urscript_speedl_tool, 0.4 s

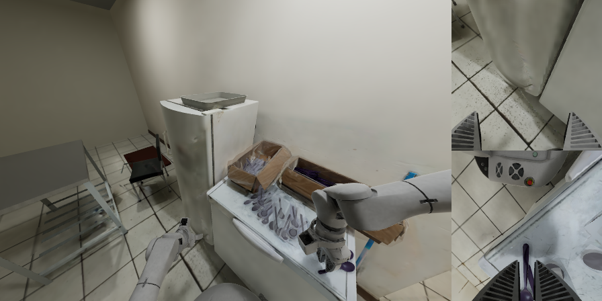R 382 610 186, 27 96 -11, -13 15 98, 20. L -200 840 387, 0 87 50, 100 0 0, 119. Base. Camera 663, 1 52 86, 100 -1 0

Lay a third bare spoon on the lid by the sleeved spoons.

speedl(in_tool([-0.015, -0.004, -0.026, 0.32, -0.22, -0.14]), a=5) # right
rq_move(209) # right
speedl(in_tool([0.000, 0.000, 0.000, 0.00, 0.00, 0.00]), a=5) # left
rq_move(2) # left
set_base([0.000, 0.000, 0.002])
